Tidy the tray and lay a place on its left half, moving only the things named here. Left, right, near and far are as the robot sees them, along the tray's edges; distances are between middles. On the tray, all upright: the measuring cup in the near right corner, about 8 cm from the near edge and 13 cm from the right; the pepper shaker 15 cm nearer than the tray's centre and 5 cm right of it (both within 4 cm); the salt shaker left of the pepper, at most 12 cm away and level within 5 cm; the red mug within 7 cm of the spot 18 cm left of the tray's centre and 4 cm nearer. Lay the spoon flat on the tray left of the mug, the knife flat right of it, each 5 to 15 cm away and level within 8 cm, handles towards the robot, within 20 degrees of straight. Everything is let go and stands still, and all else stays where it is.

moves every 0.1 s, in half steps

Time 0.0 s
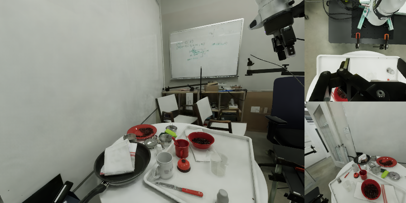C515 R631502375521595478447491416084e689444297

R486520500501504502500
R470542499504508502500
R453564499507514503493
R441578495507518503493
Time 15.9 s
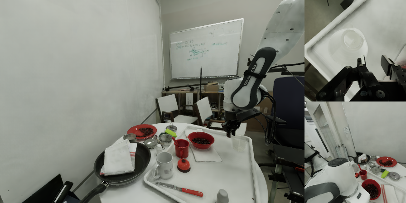C515 R612606417508600504406508466036e638451352

R455452397496474501507
R472470415496480501500
R475478418496482501500
R474482421497484500500
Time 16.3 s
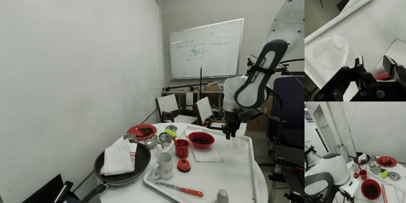C515 R605603405506600503410507457039e639448346

R465484415497484500500
R474484431500488500500
R470486428500490500506
R467488428501490502506
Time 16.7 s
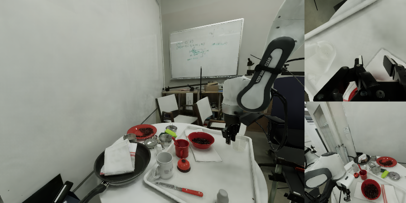C515 R599603396506600501414506450043e637447342

R460490418501490502500
R472488435503492500500
R469490431503490500500
R468490430501488502500
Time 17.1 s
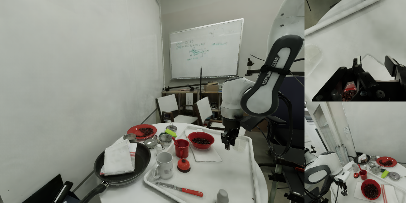C515 R592604386505600501417505445045e636446340

R461492420501486502500
R473490436501490502500
R470490433501490502507
R468490432501488502508
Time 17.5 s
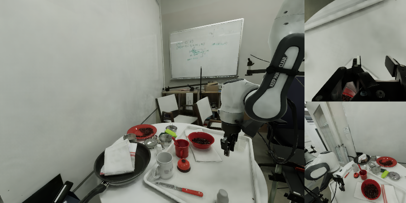C515 R586605377504600501421504439050e633446337

R461492423501486502506
R472492439501490502500
R470494436501488502500
R468496432501486502500
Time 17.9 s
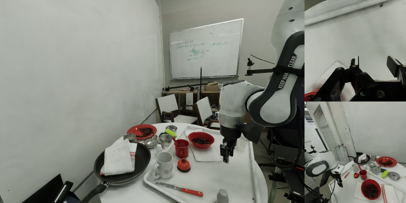C515 R579605367503600501425503433053e632446335

R462498424501484502500
R472498439501490502500
R471502437501490502508
R467506435501488502508
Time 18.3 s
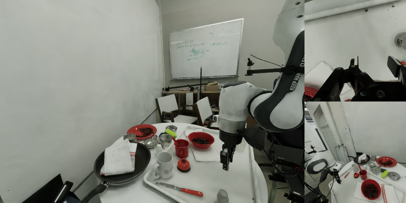C515 R573605358502600501430502428058e630446332

R459508426500484500506
R467506442500488500500
R464506445500490500500
R466506451500490500500
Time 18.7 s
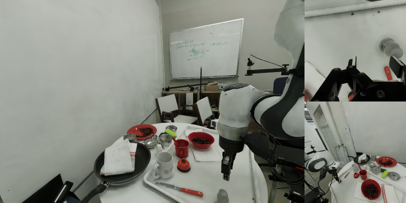C515 R567606348501600500436501423061e627447330

R465506454500490500500
R469506456500492500500
R474506462502492499500
R479506470502494499505
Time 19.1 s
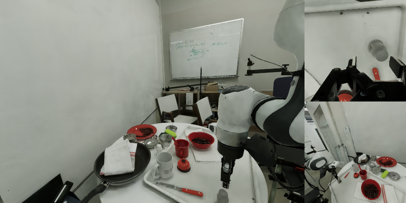C515 R563606342501600500440500420061e624448329

R483504475502496499505
R486502480
R487502482500496500500
R489502481
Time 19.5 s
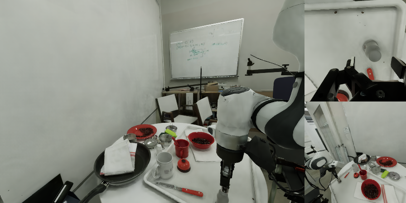C515 R561607339500600500442500419066e623449328

R489502481
R491502484
R494500487
R497500492
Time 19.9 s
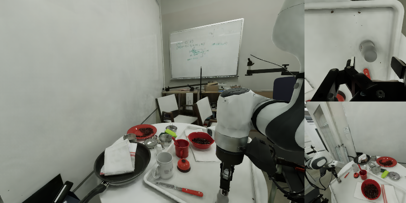C515 R559607337500600500443500418066e622449328

R498500494
R499500496
R499500496
hold
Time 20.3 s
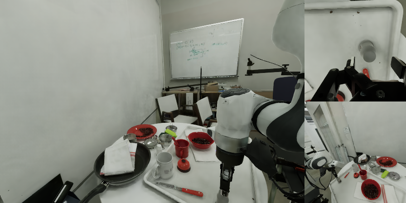C515 R559607337500600500442500418066e622449328

hold
hold
R502498503
R503498505
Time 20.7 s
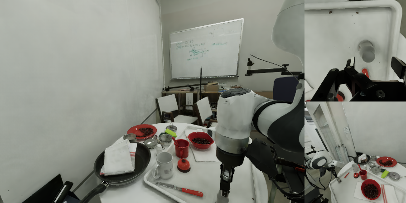C515 R559607336500600500442500419066e622449328

R502498503
hold
hold
hold
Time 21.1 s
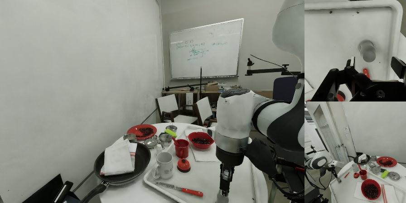C515 R559607337500600500442500419066e622449328

hold
R501524504500496497500
R499550506
R499576506
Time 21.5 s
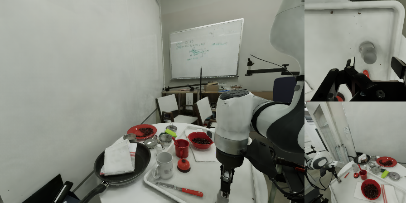C515 R560609337502600500443501418066e620451329

R496590505
R492576503
R490562500501500502489
R488548501502500503489
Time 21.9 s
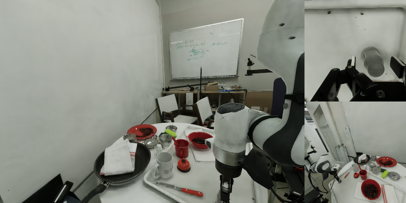C515 R560620337504600499444502417059e612457332

R487530502503500505491
R490518502
R491508504
R492504503
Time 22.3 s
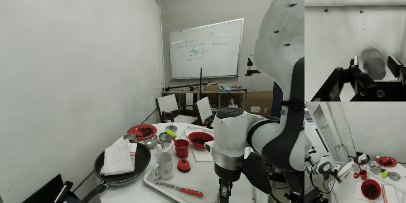C515 R560622337504600500444502417055e609459332

R492502503
R494502502
R496502501502500503482
R500502500501500502482
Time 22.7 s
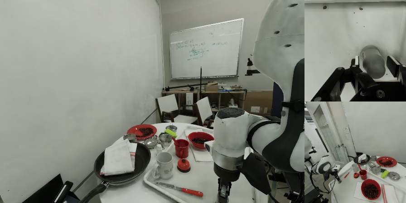C515 R559623337502600501444502417048e609460331

R502502499500500500479
R503500500500500500488
R503500500500500500462
R503500500500500500463
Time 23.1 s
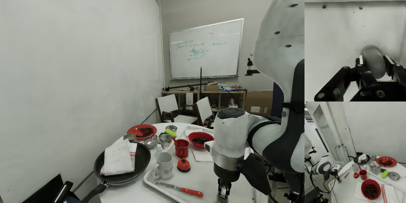C515 R559623337502600501444502417037e609460331

R503486500500500500463
R504474499
R504454499
R504434499
R506438498
